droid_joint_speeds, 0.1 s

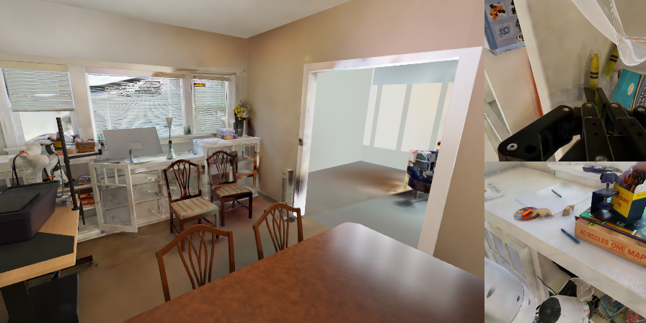R joints -2 72 -15 -91 -21 203 120, 736 -139 16, 61 -12 -78, 77 -14 62, 7. Camera -2570 -512 1000, 82 -51 -25, -52 -85 0

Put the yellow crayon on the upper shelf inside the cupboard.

[0.02, -0.11, -0.02, -0.05, 0.02, -0.07, 0.03, 0.78]
